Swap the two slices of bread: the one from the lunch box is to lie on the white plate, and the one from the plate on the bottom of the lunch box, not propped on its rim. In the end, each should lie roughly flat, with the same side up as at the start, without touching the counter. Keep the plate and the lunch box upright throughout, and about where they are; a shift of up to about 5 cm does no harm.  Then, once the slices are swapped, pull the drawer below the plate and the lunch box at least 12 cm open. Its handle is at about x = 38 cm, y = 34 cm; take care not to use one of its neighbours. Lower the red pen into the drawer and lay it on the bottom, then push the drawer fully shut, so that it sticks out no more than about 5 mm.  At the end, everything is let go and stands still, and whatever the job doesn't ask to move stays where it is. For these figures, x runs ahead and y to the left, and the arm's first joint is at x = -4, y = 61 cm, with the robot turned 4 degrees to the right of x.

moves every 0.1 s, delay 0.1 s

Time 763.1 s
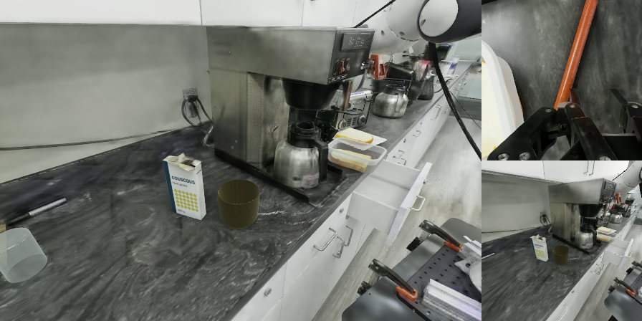C528 R579605470476593474445509583036e615487382

R495500484500499504500
R495500484499499504500
R495500484499499504500
R495500484499499504500
R495500484499499504500
R495500484499499504500
R495500484499499504500
R495500484499499504500
R498499494500499502488
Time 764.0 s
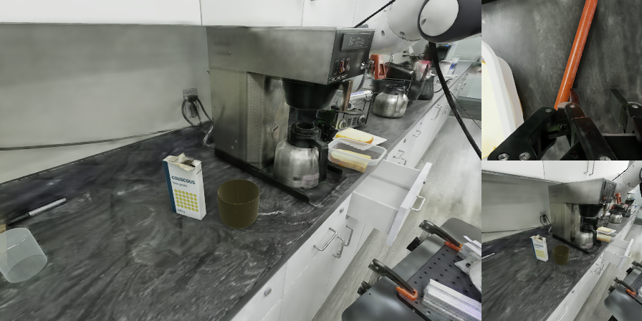C528 R579605470475593474445509583036e615487382

R501497503500500500488
R502490503500500500491
R503482502
R502475500
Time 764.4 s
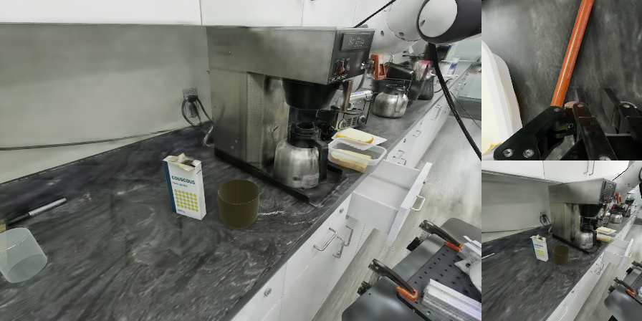C528 R580605471476594475446508584024e615487382

R501468498
R501468493497502501500
R501469488496504502500
R503474482495507502500
